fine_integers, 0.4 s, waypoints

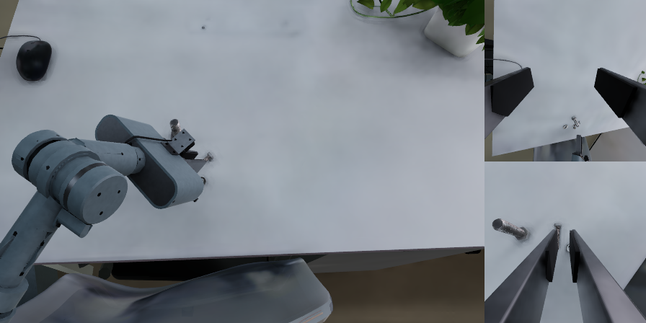R 617 -74 82, 48 20 -85, 39 -92 0, 15. L 463 419 226, 33 1 -94, 94 0 33, 88. Camera 583 -315 631, 20 35 -91, 93 -36 6
61684,-7430,8166,-28651,-5827,-8119,1507,46292,41884,22598,20375,20434,3568,8769

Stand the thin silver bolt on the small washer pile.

63035,-5160,4438,-27705,-5200,-10630,2208,46293,41885,22598,20375,20434,3568,8769
